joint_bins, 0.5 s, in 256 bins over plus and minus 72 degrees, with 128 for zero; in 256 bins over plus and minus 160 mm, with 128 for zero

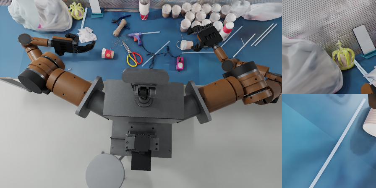R joints 94 -43 45 94 -91 -40 -37, 449 -343 83, -1 30 -96, -99 10 4, 90, tips -94 -64 157, -132 -158 152, -108 -179 149, -37 -90 44, -19 -109 35. L joints -70 -63 -155 84 -115 -124 -11, 434 512 106, 93 1 -37, 14 -94 32, 151, tips -94 46 167, -183 208 115, -160 232 111, -37 91 43, -18 109 35. Camera -225 2 1251, 22 1 -97, 5 -100 0

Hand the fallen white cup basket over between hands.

133 118 120 113 118 122 135 152 128 128 128 128 128 128 128 128 128 128 128 128 128 128 128 128 128 128 128 128 128 128 255 128 128 128 128 128 128 128 128 128 128 128 128 128 128 128
